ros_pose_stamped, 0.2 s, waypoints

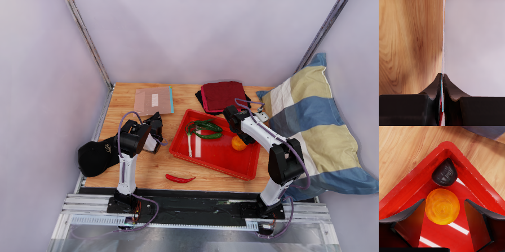R 342 -252 114, 36 -61 -71, -86 -51 0, 65. L 493 235 56, 92 34 -20, 20 4 98, 2. Camera -166 32 995, 53 1 -85, 3 -100 1
right_pose: {position: {x: 0.3422, y: -0.2517, z: 0.1138}, orientation: {x: 0.802, y: -0.459, z: 0.332, w: 0.188}}
right_gripper: {position: 0.0649}
left_pose: {position: {x: 0.4933, y: 0.2346, z: 0.0561}, orientation: {x: 0.450, y: 0.631, z: 0.524, w: 0.352}}
left_gripper: {position: 0.0022}

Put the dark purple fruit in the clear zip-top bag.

right_pose: {position: {x: 0.3423, y: -0.2518, z: 0.1139}, orientation: {x: 0.802, y: -0.459, z: 0.332, w: 0.189}}
right_gripper: {position: 0.0661}
left_pose: {position: {x: 0.4949, y: 0.2333, z: 0.0639}, orientation: {x: 0.444, y: 0.628, z: 0.526, w: 0.363}}
left_gripper: {position: 0.0000}
